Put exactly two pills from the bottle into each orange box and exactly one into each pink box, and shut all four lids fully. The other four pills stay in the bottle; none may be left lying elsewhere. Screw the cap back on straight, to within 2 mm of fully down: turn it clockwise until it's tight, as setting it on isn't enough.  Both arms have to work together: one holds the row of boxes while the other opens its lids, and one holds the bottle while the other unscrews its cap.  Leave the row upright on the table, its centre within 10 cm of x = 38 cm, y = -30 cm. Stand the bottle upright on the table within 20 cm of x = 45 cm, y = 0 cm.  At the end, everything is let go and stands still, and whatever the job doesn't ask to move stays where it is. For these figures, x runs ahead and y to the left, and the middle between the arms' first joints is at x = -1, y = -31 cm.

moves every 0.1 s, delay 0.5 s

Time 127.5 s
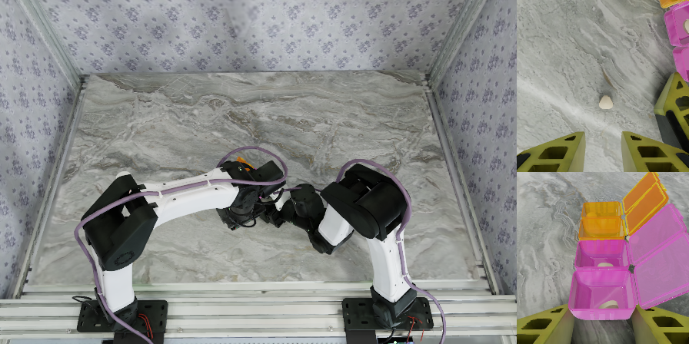C560 R501736369428541556562500579038 L488727349493598520589497546021

L515492516516513496500
L514489513513509496500
L512487510511506496500
L510487508510504497500
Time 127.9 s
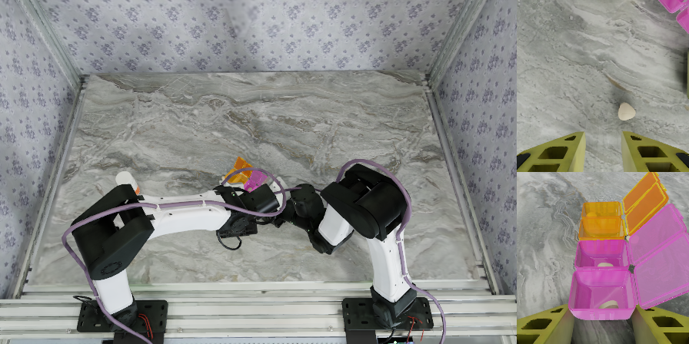C560 R501736369428541556562500579038 L485734348493594534599503510021

L508488507509503497500
L507488506509503497500
L506489506508502497500
L504490505506501497500
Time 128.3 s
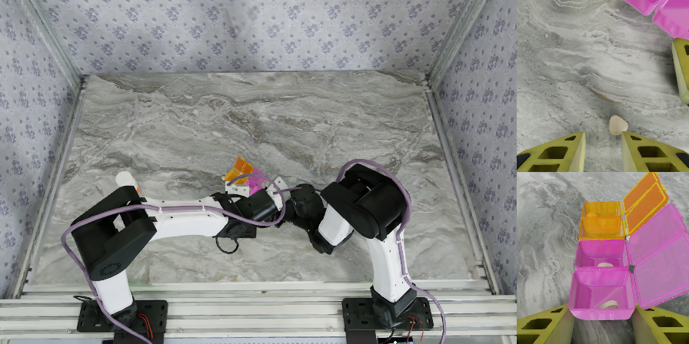C560 R501736369428541556562500579038 L486736350498591541600503498021

L504493504504500498500
L501498502
hold
hold
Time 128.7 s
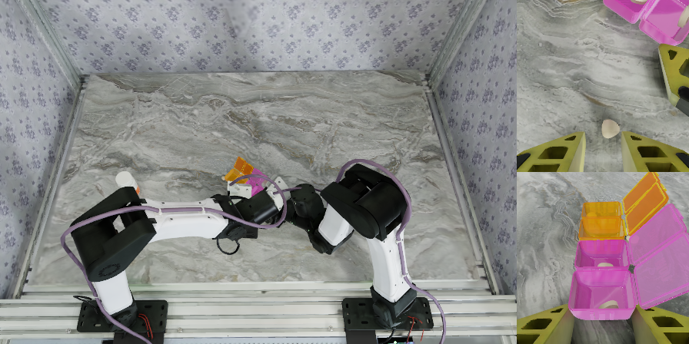C560 R501736369428541556562500579038 L487735351499590545600503495021

L499501499
L500501499
hold
hold
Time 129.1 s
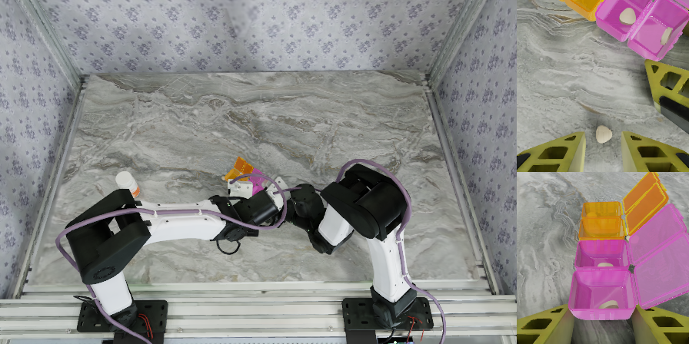C560 R501736369428541556562500579038 L488733352502587549600501495021

hold
L500499499497497499500
L499497498495493498500
L500492498491485496500
L502486499488477493500
L503483499484469491500
L497487497479462491500
L491499493474458492500
L489509489471456493500
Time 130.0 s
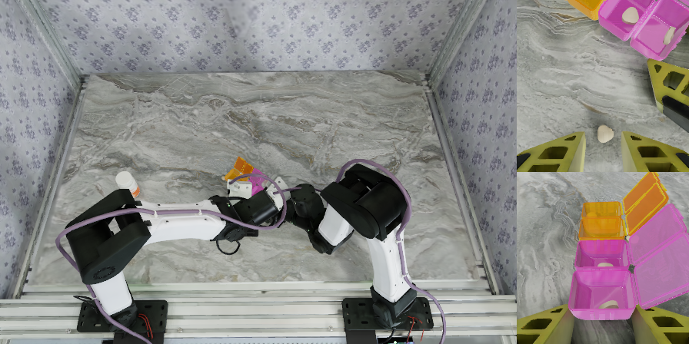C560 R501736369428541556562500579038 L488733352501587548600501497021

L489520486470456493500
L491525485471455493500
L494527485473459493500
L497525486476463493500
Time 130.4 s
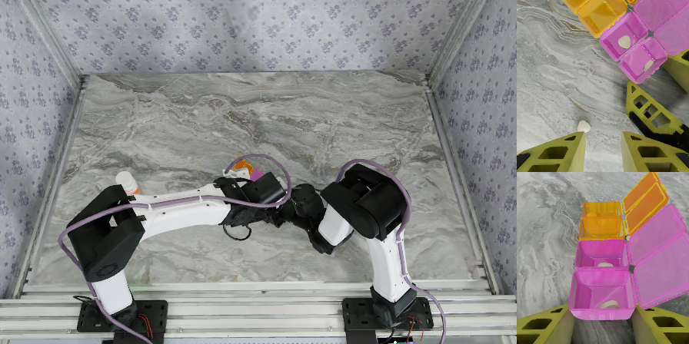C560 R501736369428541556562500579038 L492724354500591541597489524021

L499519488481472494500
L500515490485479496500
L500510492488486498500
L500509493490491499500
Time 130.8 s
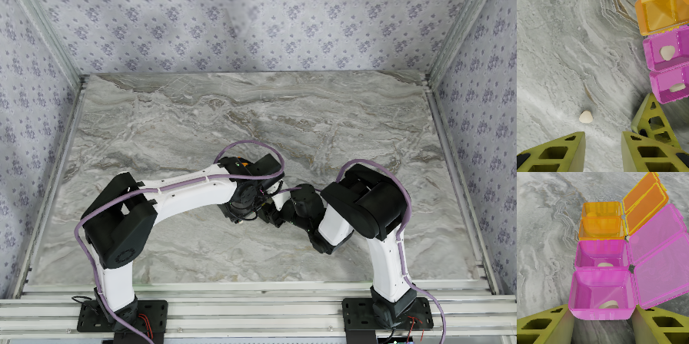C560 R501736369428541556562500579038 L490727354497598520578490562021

L499508494491494500500
L498507495492495500500
L498507495492495501500
L498507496492495501500
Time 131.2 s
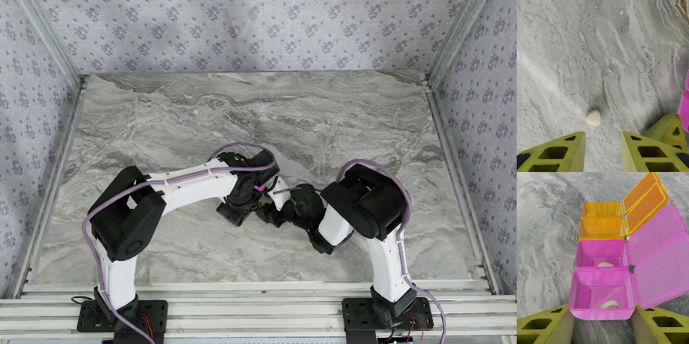C560 R501736369428541556562500579038 L490731352500600508560494579021

L497506496493496501500
L497503495495498501500
L499500497
L500499498
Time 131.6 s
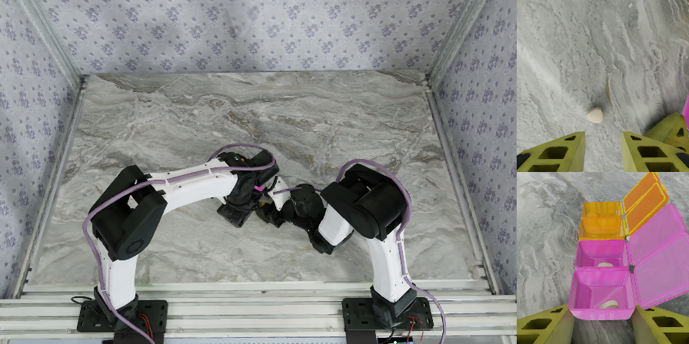C560 R501736369428541556562500579038 L490732352501600506558495581021

hold
hold
hold
hold
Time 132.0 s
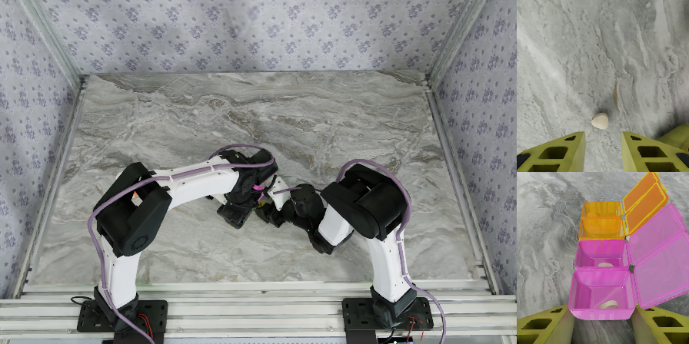C560 R501736369428541556562500579038 L490733351500600500555500584021

hold
L500498500502504501500
L500495501504507502500
L500488500508516504500
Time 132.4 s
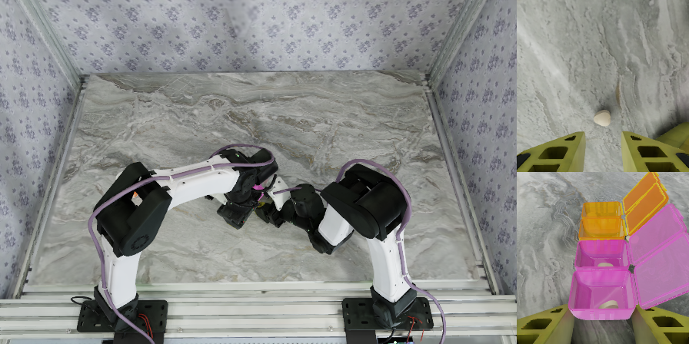C560 R501736369428541556562500579038 L490733351500600499554501584021

L499481502512524506500
L499473502518533508500
L499466504522539508500
L498468507524543508500
L494478507525545510500
L495494509526545511500
L499503511527545510500
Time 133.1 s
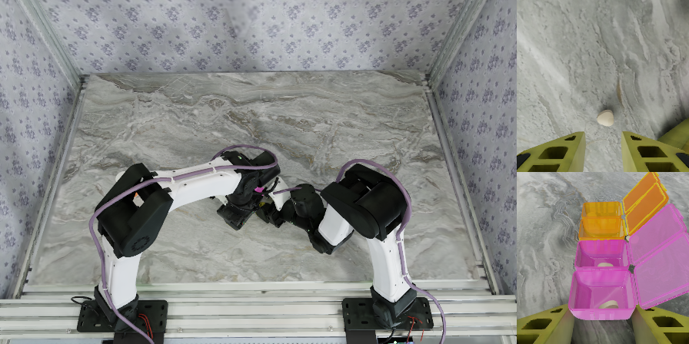C560 R501736369428541556562500579038 L489733350496600502564501577021

L504504514526541506500
L509501517525536503500
L513498519522527500500
L514498518519521498500
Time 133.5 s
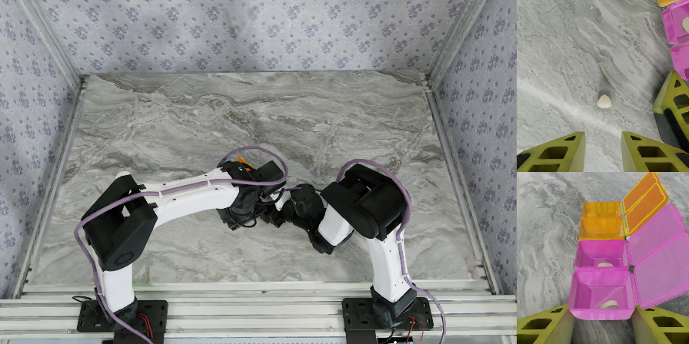C560 R501736369428541556562500579038 L489727349493598520589497546021

L514493515515514496500
L511490513513509496500
L510487511511505496500
L508487509510504496500
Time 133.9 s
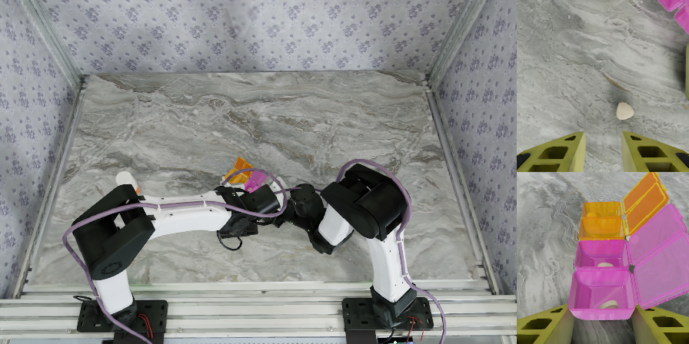C560 R501736369428541556562500579038 L485734347493594535599503509021

L506488507509503497500
L505488507509503497500
L505488506507502497500
L505490506506501497500
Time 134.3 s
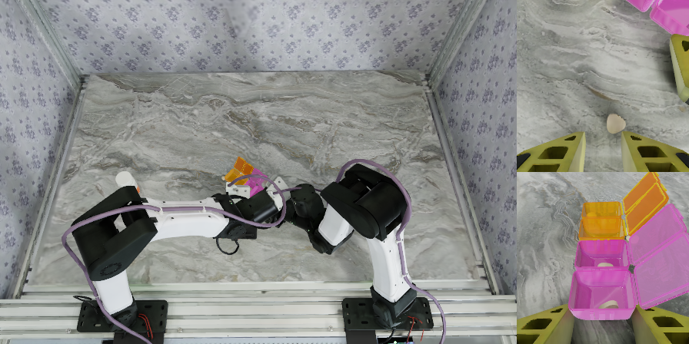C560 R501736369428541556562500579038 L486736349498591541600503497021

L503494504503500498500
L501499501
hold
hold
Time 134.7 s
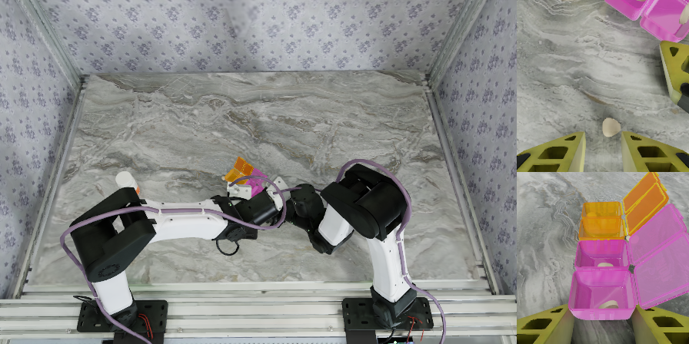C560 R501736369428541556562500579038 L487735350500589545600503495021

hold
L500505499499500500506
L500508499499500500506
L500510499
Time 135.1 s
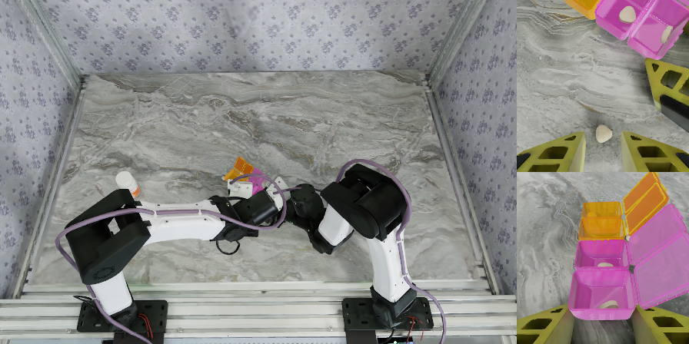C560 R501736369428541556562500579038 L488733352502587549600501494021

L501510500
L501509500
L501510499
L500511499
L499513498
L499514498
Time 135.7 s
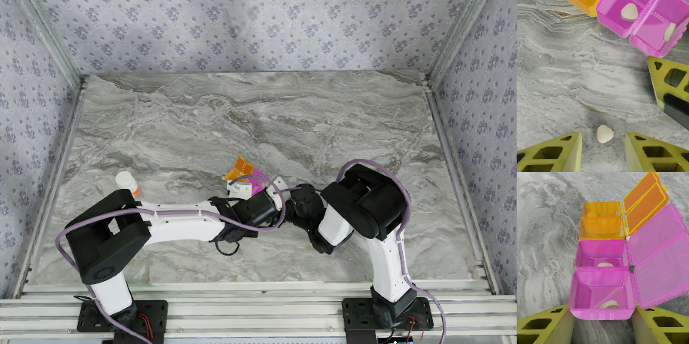C560 R501736369428541556562500579038 L488734352502587549600500494026

L498515498498500503500
L499514498498500503500
L498514498498500503500
L498513498498500503500
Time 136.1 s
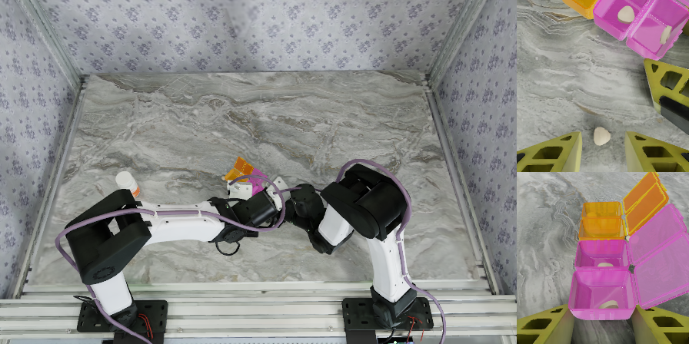C560 R501736369428541556562500579038 L489734352504587550600499494026

L498513498498500503500
L498512498498500503500
L498510499498500503500
L499505499
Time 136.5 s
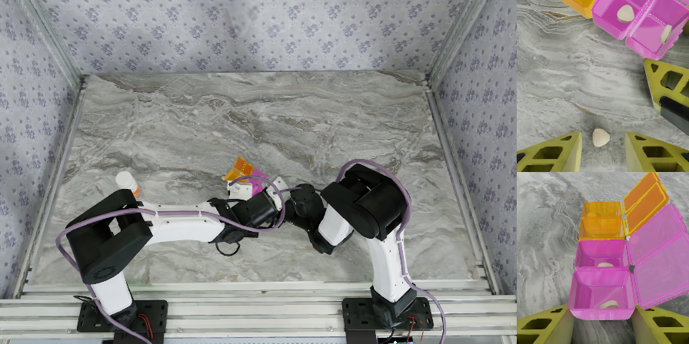C560 R501736369428541556562500579038 L489734352504587550600499494026

hold
hold
L500501500500499500479
L500501500500499500479
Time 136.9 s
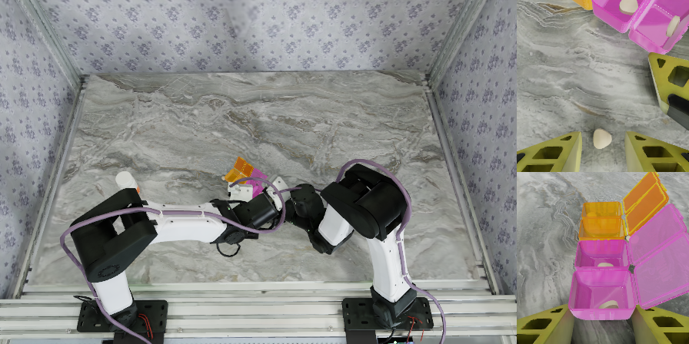C560 R501736369428541556562500579038 L489737352502587549600501494026

L499501500499499500491
hold
hold
hold
